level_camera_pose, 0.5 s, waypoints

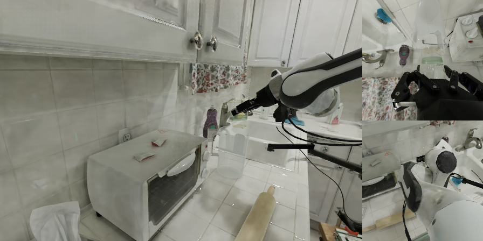R 246 181 746, -53 60 60, -75 0 -66, 79. Camera 471, 1 29 96, 100 -4 0
R562545437447560560425500434079

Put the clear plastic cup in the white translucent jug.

R560558440444553564424500435079
